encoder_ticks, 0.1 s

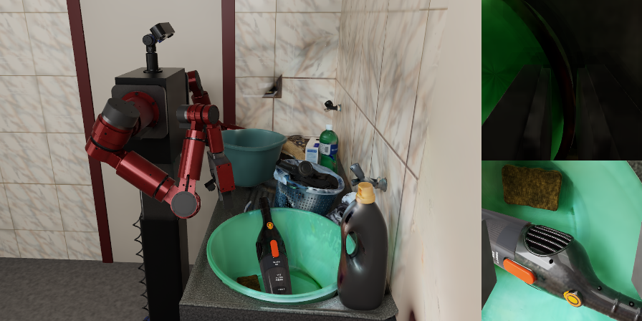R joints 148 -84 64 115 55 -149 43, 327 -382 249, 14 3 -99, -36 93 -2, 54. L joints -103 -72 103 -67 -53 55 94, 495 434 -68, 37 -47 -80, -93 -18 -32, 9. Camera 490 -1494 791, -10 93 -34, 99 10 0
3736,1093,2777,3358,2674,353,2535,54,878,1224,3217,1285,1442,2675,3121,9

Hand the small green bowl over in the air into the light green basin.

3736,1093,2777,3358,2674,353,2535,54,875,1224,3218,1286,1442,2676,3120,0
